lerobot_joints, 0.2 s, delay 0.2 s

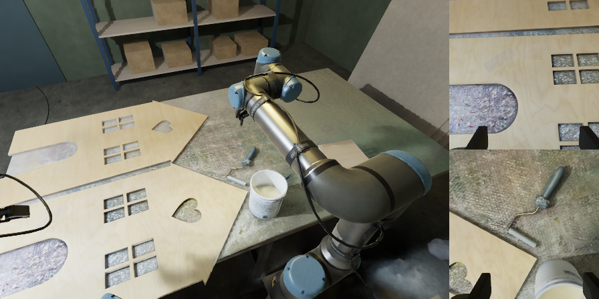R joints -84 -94 -81 -90 94 22, 555 -413 375, 10 6 -99, -28 -95 -9, 87. L joints -46 -53 -110 -85 72 41, 371 407 425, 49 1 -87, -2 -100 -2, 88. Camera -119 -40 1016, 65 -24 -72, -35 -94 0
{"right_j1.pos": -84.3, "right_j2.pos": -94.2, "right_j3.pos": -80.7, "right_j4.pos": -89.9, "right_j5.pos": 94.0, "right_j6.pos": 22.4, "right_grip.pos": 100, "left_j1.pos": -46.1, "left_j2.pos": -53.0, "left_j3.pos": -110.5, "left_j4.pos": -84.8, "left_j5.pos": 72.3, "left_j6.pos": 41.3, "left_grip.pos": 100}

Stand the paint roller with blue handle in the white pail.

{"right_j1.pos": -92.0, "right_j2.pos": -120.3, "right_j3.pos": -61.2, "right_j4.pos": -98.0, "right_j5.pos": 101.4, "right_j6.pos": 28.1, "right_grip.pos": 100, "left_j1.pos": -46.1, "left_j2.pos": -53.0, "left_j3.pos": -110.5, "left_j4.pos": -84.8, "left_j5.pos": 72.3, "left_j6.pos": 41.3, "left_grip.pos": 100}
